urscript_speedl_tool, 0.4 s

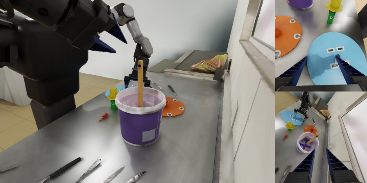R -50 64 436, 58 50 65, 76 -61 -21, 40. L -20 408 899, -25 71 -66, -96 -9 26, 103. Camera 424, 0 41 91, 100 0 0

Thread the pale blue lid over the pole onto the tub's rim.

speedl(in_tool([0.000, 0.000, 0.000, 0.00, 0.00, 0.00]), a=5) # right
rq_move(155) # right
speedl(in_tool([-0.003, 0.037, 0.002, 0.00, 0.00, 0.00]), a=5) # left
rq_move(0) # left
